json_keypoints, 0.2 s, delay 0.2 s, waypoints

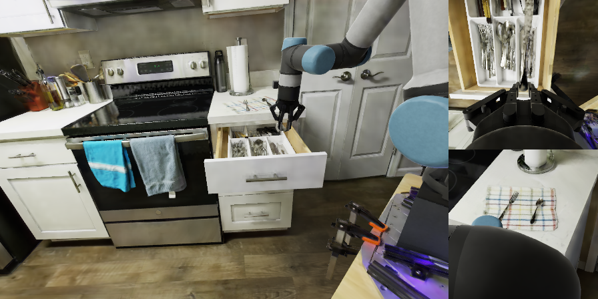R 502 -77 20, 6 3 -100, -68 -73 -6, 21. Camera 55 609 333, 69 -57 -45, -67 -74 -8
{"arm": {"points": [495.0, -81.2, 139.4, 515.7, -62.4, 21.0, 488.0, -92.3, 18.4]}}

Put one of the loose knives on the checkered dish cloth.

{"arm": {"points": [587.7, -130.0, 189.0, 600.2, -121.2, 69.5, 586.7, -136.3, 68.7]}}
